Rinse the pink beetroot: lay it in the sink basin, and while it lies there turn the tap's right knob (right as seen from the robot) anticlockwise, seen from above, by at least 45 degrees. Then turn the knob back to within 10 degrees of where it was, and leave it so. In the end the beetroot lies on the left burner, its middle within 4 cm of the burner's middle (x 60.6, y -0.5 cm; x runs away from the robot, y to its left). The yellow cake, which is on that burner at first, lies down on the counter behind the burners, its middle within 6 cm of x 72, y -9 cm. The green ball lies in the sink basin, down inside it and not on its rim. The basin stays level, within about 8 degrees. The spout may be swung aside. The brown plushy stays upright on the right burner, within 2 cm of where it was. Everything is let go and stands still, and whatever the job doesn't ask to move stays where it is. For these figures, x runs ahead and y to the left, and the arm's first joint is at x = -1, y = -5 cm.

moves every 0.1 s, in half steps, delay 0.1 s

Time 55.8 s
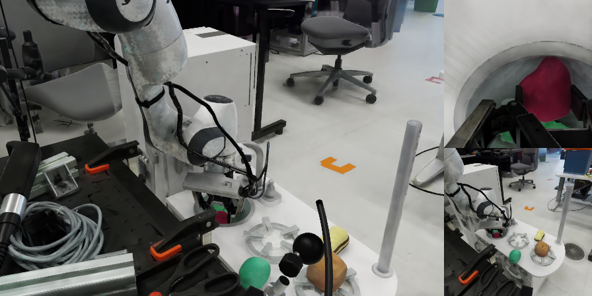C528 R497672463500600500404500528052e450517407

R509380460497510505490
R532368451496514509490
R545370441497516511490
R553398432496516514490
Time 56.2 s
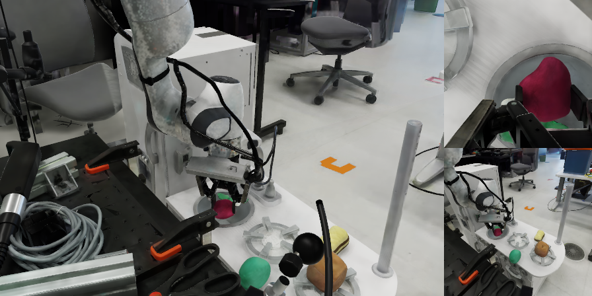C528 R501657458499600499405499532052e453503406

R555426430496516514490
R551452437497516511490
R550474442497516511490
R550486444499514511490
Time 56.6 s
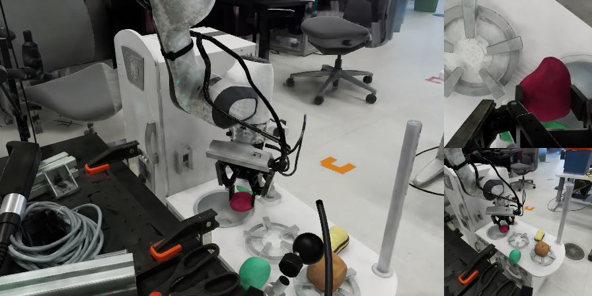C528 R512646447494600496408496538052e460492400

R554490449499514511490
R557502452501514510490
R557512459500514508490
R553522466500514508490
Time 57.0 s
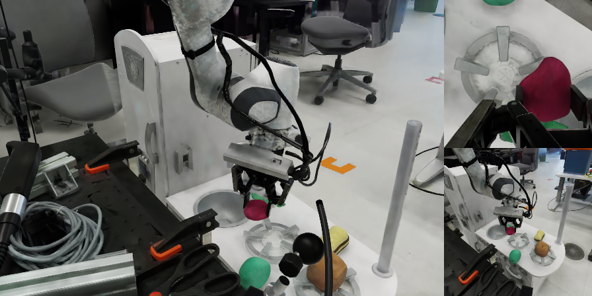C528 R520644437489599495410493544052e464491395

R543528477502512506490
R533540492503508503490
R522546504503506503490
R516548512
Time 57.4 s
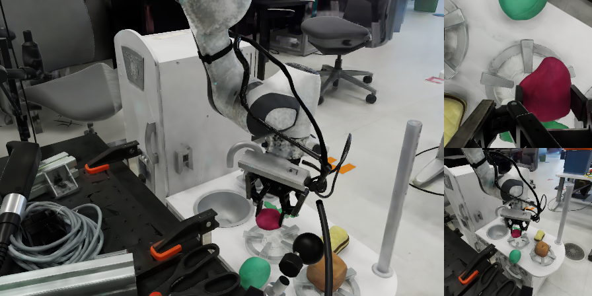C528 R525645430487599494412491547052e468493391

R513544515
R515540515
R515536515
R516534512
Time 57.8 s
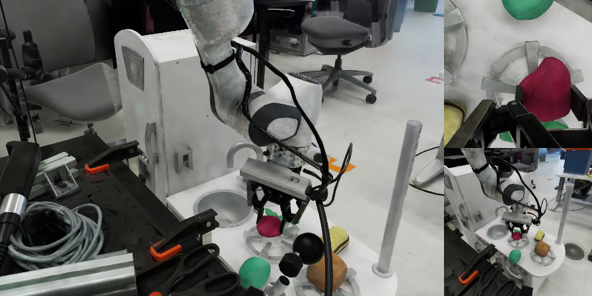C528 R526650430486599494413490548052e468498391

R516534512
R514528513
R512524513
R511518516
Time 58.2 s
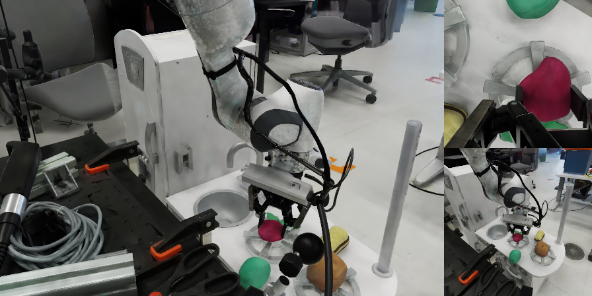C528 R527652429486599494413490548052e469501390

R509516516
R509514516
R506514515
R508512512
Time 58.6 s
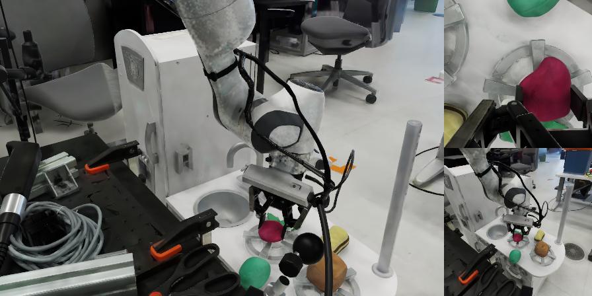C528 R527653430485599495413490548052e469502390

R507510510
R506504507
R506500505
hold
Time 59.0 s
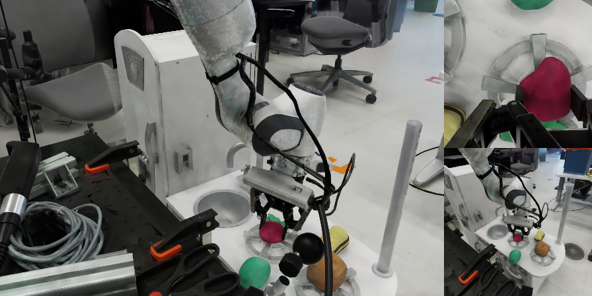C528 R528655431485599496413489549052e468504390

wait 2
R497498497
R497498497
R497498497
R497498497
R497498497
R497498497
R497498497500500500536
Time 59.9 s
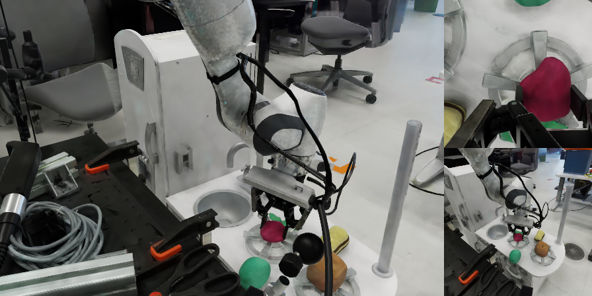C528 R528655431485599496413489549052e468505390

R497498497500500500536
R498498499500500500536
R499498498499500498528
R500496500499500498520
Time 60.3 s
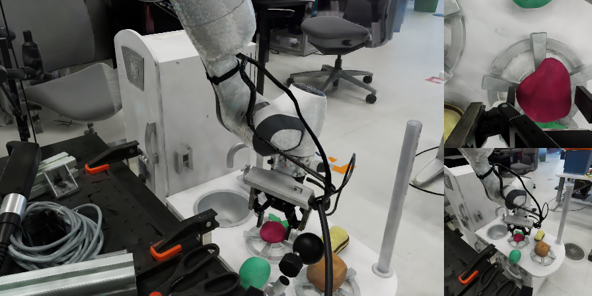C528 R528655431485599496413489549072e468505390

R500496500499500498511
R502496499
R502496499
R502496499
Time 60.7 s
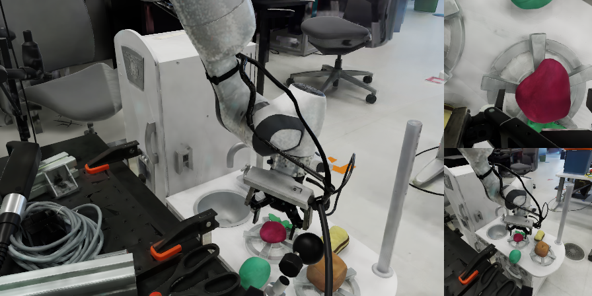C528 R527655431485599496413489549087e468505390

hold
hold
hold
hold
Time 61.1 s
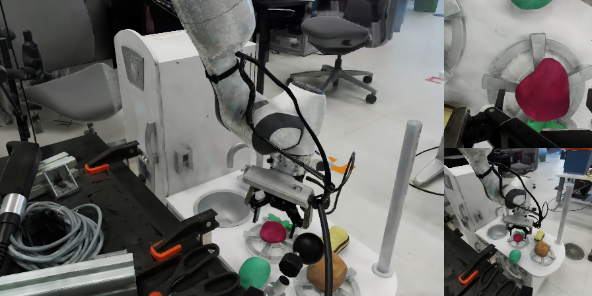C528 R527654431485599496413489549087e468504390

hold
R495474491
R488444481
R487428468498516499500
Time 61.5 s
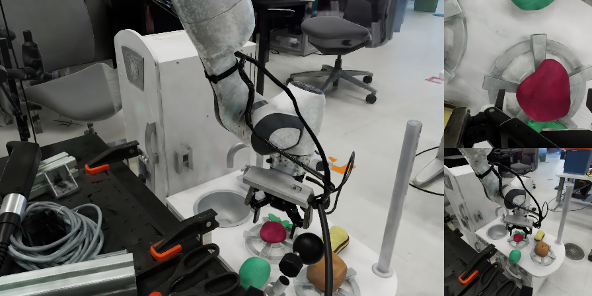C528 R528653430486599496413490549087e468502390

R484420459498530499500
R478432446495542497500
R471448437495548497500
R463466431494552495500
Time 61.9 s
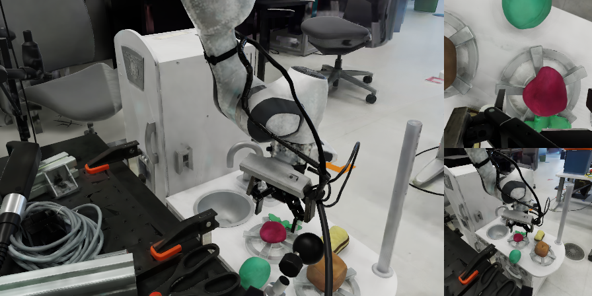C528 R527644425488599497421492561087e468491390

R459480429494552495500
R458488433493550496500
R461492443493544498500
R466494456495536497500
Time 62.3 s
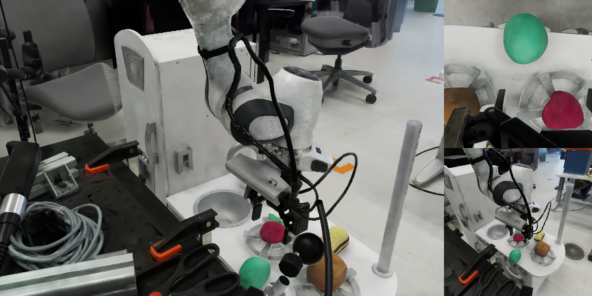C528 R523642414489599497439496579087e467483389

R476494476498524499500
R480494483498520499500
R485496485498518499500
R488496487498518501500
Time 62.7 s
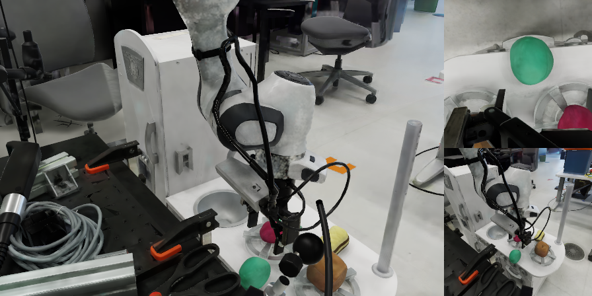C528 R519641408490599496450498587087e467481389

R488498489500516500500
R489498491500514500500
R490498493500514500500
R490498493500514500500
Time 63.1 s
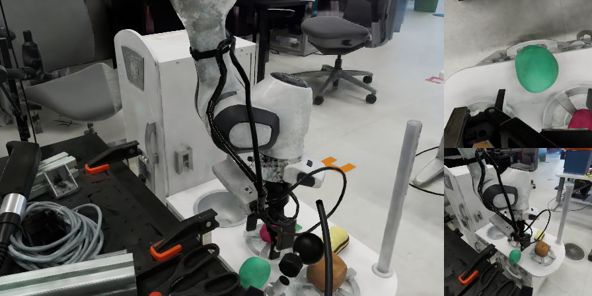C528 R518641404490599496457500590087e466479389

R493498496500510500500
R494498502500506500500
R498498507
R499498511
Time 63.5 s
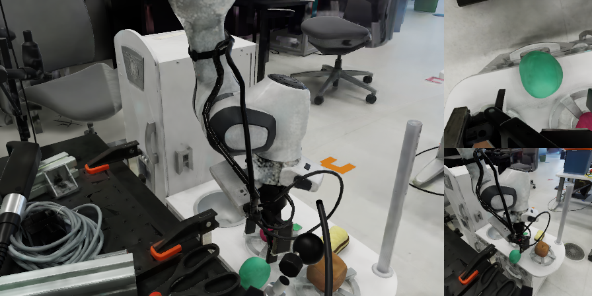C528 R517641402490599495461501592087e466479389

R499500511
R499500511
R499500511
R500500508
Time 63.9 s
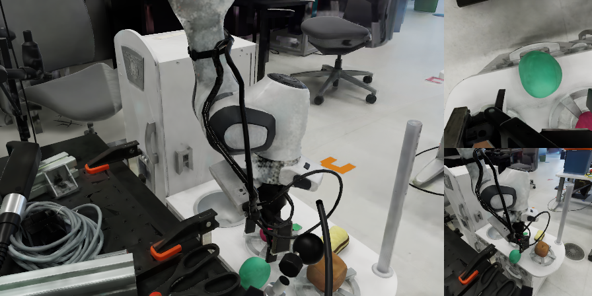C528 R517641403490599495462501592087e466479389

R500502506
R501502504
R501502504
R501502504
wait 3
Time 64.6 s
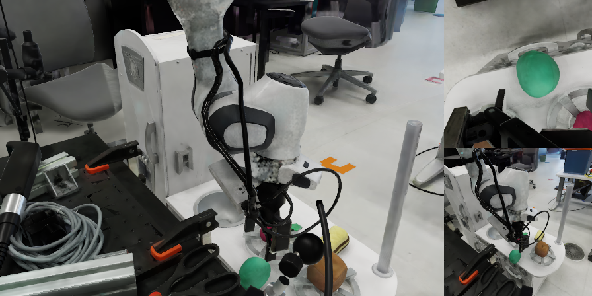C528 R516641403490599496462500592087e466478389

hold
hold
hold
hold
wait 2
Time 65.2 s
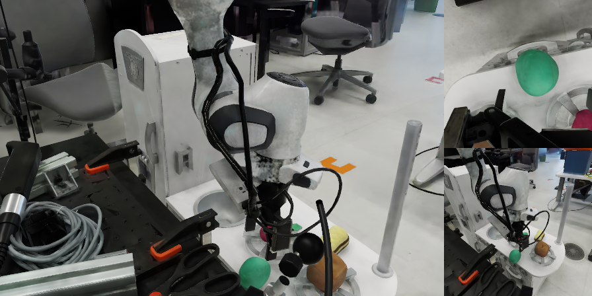C528 R517641404491599496462500593087e466478389

hold
hold
R496530499
R495552497
R494566495
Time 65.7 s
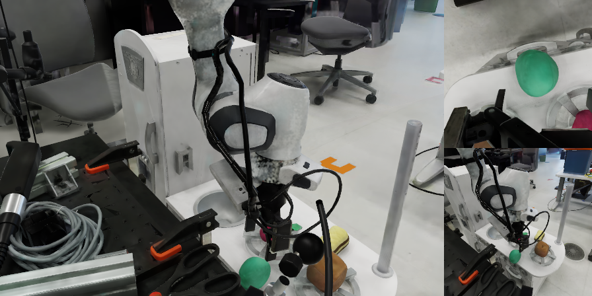C528 R516642404490599496462500593087e466479389

R498558494
R503554497
R508546500
R509540502
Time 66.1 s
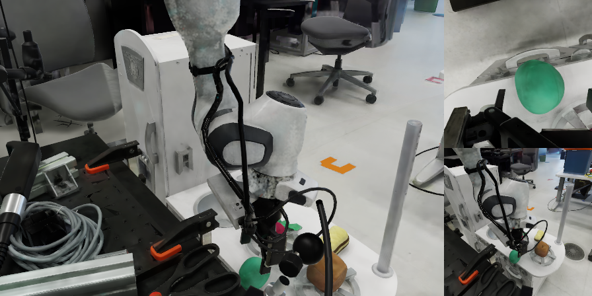C528 R514649403488599495463500593087e468486389

R509538502
R510534499500500494500
R510530499500500494500
R510528499500500494500
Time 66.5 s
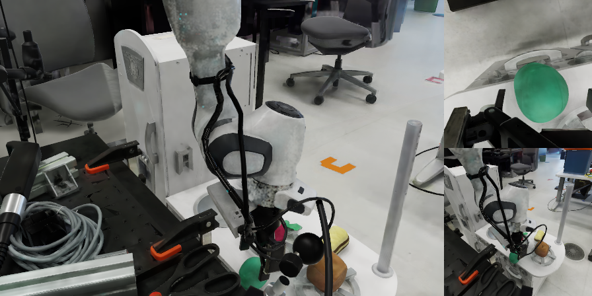C528 R514654403487599495462499593087e469490389

R508528500502500493500
R508526500502500493500
R508520500500500494500
R510514499
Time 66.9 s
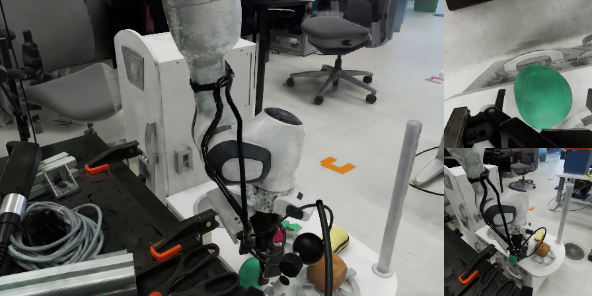C528 R514657403488599496463499593087e469492389

R511510501500498494500
R511508501
R508506500
R506506498
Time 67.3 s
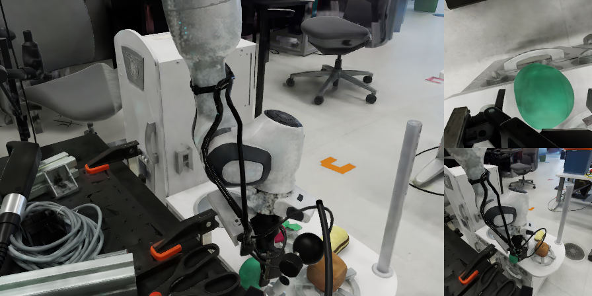C528 R514657403488599496463499593087e469493389

R504506499
hold
hold
hold
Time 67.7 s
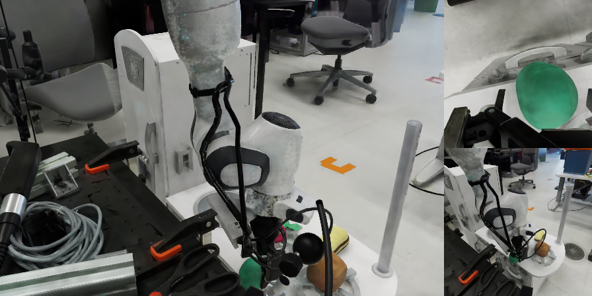C528 R515658403490599496463500593087e469494389

hold
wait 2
R499498498500500500460
R499498498500500500460
R499498498500500500460
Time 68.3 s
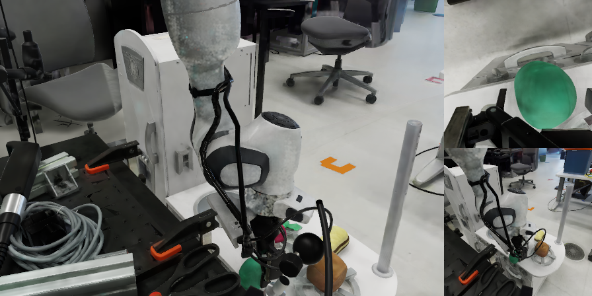C528 R515658403490599496462500593080e469494389

R499498498500500500460
R499498498500500500460
R499498498500500500460
R499498498500500500460
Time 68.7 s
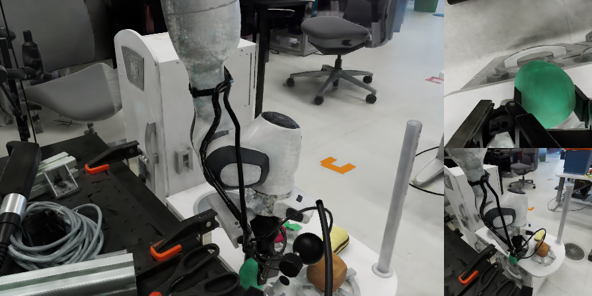C528 R515658403490599496462500592054e469494389

R499498498500500500460
R499498498500502500460
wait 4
R492470500
R487444504
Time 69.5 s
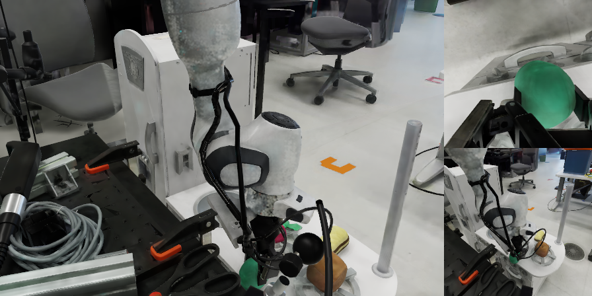C528 R515658403491599496462500593054e469493389

R491410532500492500490
R497384561500484500490
R493398583499480498490
R482422590498478501490
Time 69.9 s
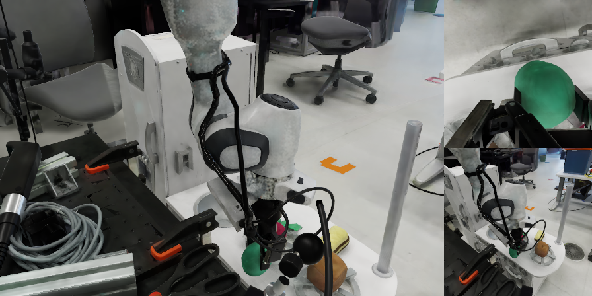C528 R517649409493600497459500591054e467487391

R476450588497478503490
R477474559495484504490
R476492555495486504490
R478502561497486503490
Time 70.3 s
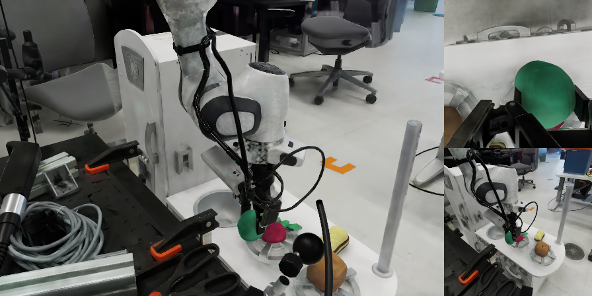C528 R514641423495600498450499587054e461481397

R476508574497484503490
R482510559497488503490
R478518567496488501490
R477522571496486501490
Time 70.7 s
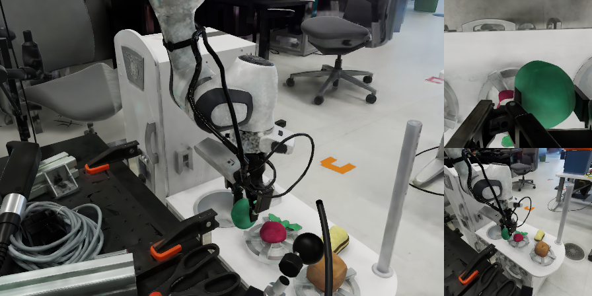C528 R511641432496600499444499583054e457482400

R474526583496484501490
R481522564496488501490
R480526568496488501490
R481530572496486501490
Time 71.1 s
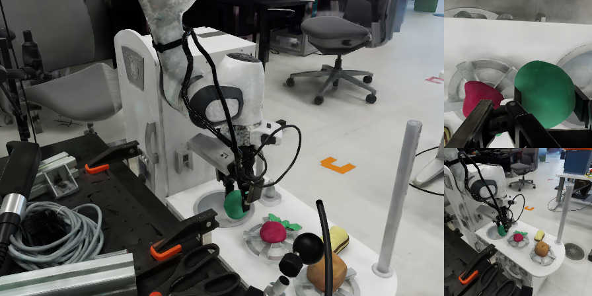C528 R507643443498600499438499579054e454485404

R480532583496484501490
R485528563496488501490
R485542563496488501490
R486556560496486501490
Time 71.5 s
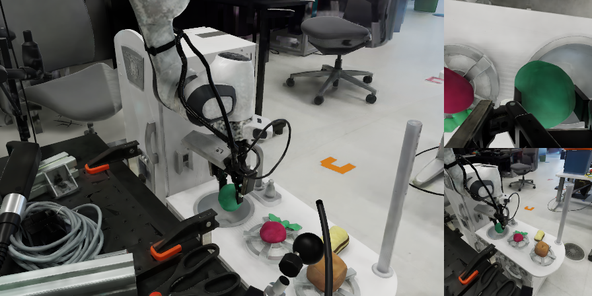C528 R503645453499600500433499574054e451490408

R486568567498484501490
R487584562498482501490
R489592555498484499490
R494592543498484499490
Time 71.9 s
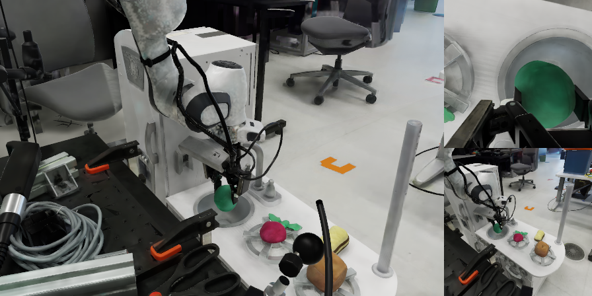C528 R501653461499600500427499568054e449499410

R498582536498486501490
R502570529498490501490
R505558524498494501490
R504548520
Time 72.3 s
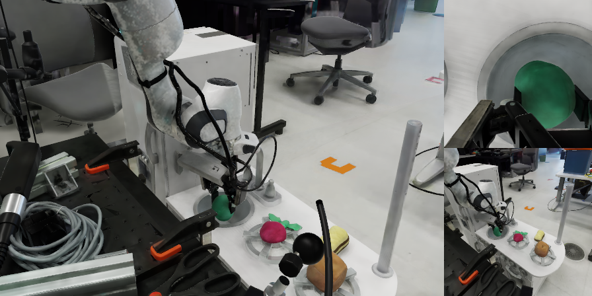C528 R499663465501600501423500564054e447511410

R503540516
R501534512
R503532510
R503530510
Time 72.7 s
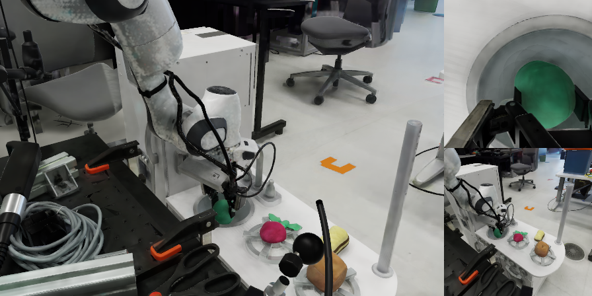C528 R499668467501600502423500563054e447517409

R502530508
R504526505
R505520503
R504514501
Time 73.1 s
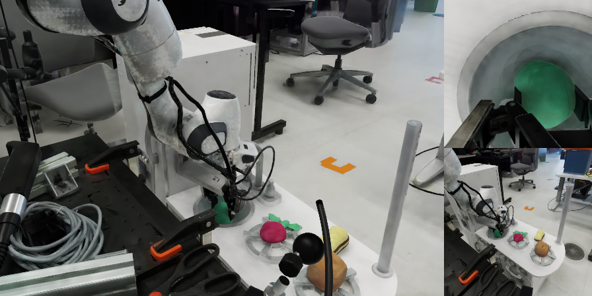C528 R499671468500600502422499563054e446521408

R506510498
R506508498
R505508496494500502490
R506506498
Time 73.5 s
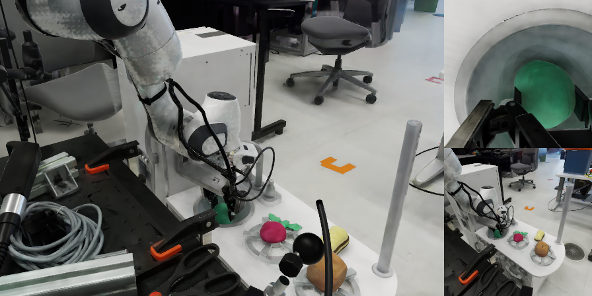C528 R499672468500600501422499563054e446523408

R504506499
R502504499
hold
hold
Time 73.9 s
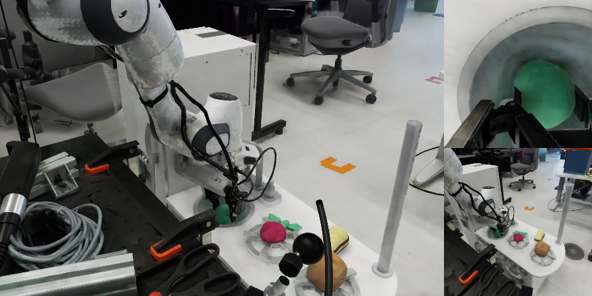C528 R500673468500600500422500563054e446524407

hold
hold
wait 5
R496498501500500500533
R496498501500500500533
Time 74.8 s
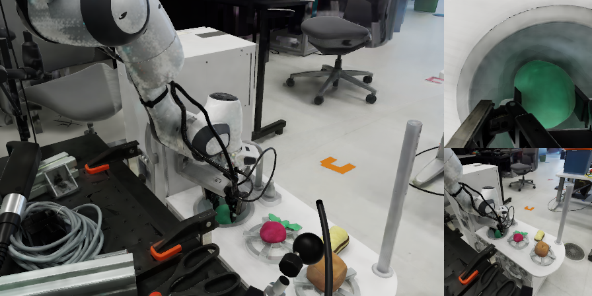C528 R500673468500600500422500563054e446525407

R496498501500500500533
R498498501500500500526
R498498501500500500517
R498498501500500500508
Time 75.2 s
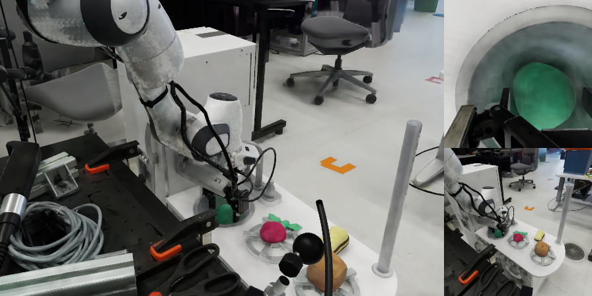C528 R500673468500600500422500563083e446525407

hold
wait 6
R488466481
R475436464
R476390459505506496500
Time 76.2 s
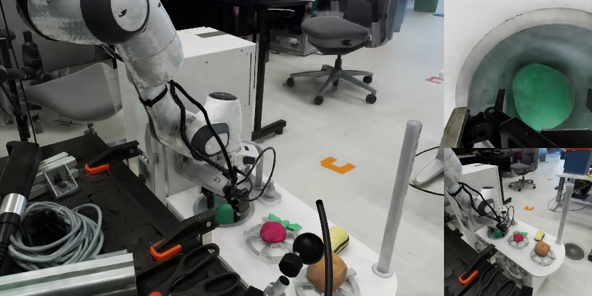C528 R499672467500600500422500563087e446521408

R477354457508512493500
R489332453510516493500
R497322447510520493500
R495368454507514496500
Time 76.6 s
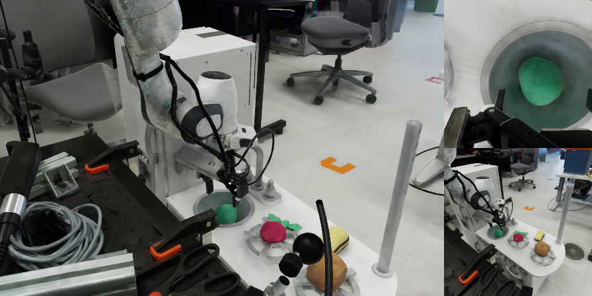C528 R500655465504600504426501567087e448502410

R507372452507516494500
R525372451510518491500
R552368462511520488500
R571364471511522488500
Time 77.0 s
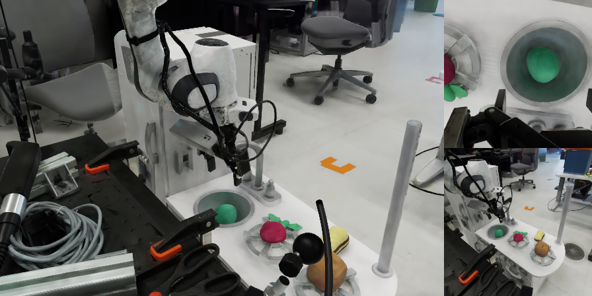C528 R501635460508599507431500572087e447482408

R557400481508516491500
R534440488507510494500
R512476490504506499500
R504498493
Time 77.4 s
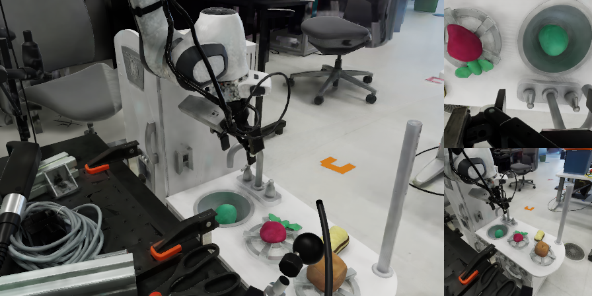C528 R509621458513599510435501576087e446470405

R505502496
R508500500
R509500504
R509500504
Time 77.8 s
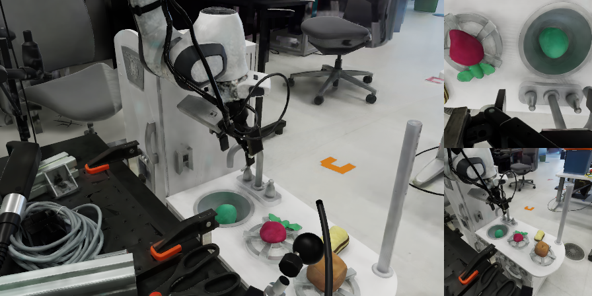C528 R508621457512599510437500577087e446470404

R507500504
R507500502
R505502503
R502502501
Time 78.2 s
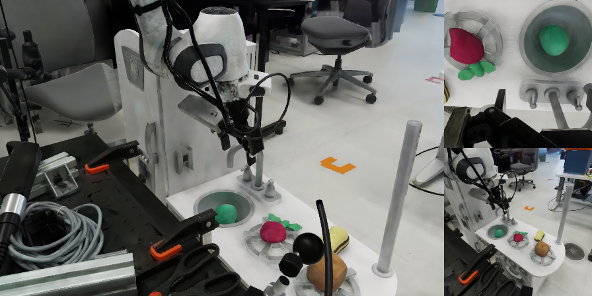C528 R509620457513599510437500578087e446470404

hold
R501502504
R501502504
hold
